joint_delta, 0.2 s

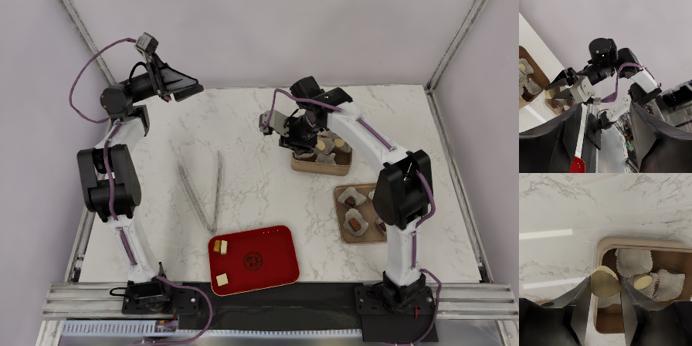R joints 29 117 108 -60 -15 -57, 396 -65 143, 16 41 -89, 99 -5 16, 30. L joints 8 119 88 83 78 -113, 443 194 353, 26 -95 18, -50 3 87, 51. Camera -160 11 969, 49 3 -87, 1 -100 -3

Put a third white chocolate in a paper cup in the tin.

R449631676427490471493 L500500500500500500501
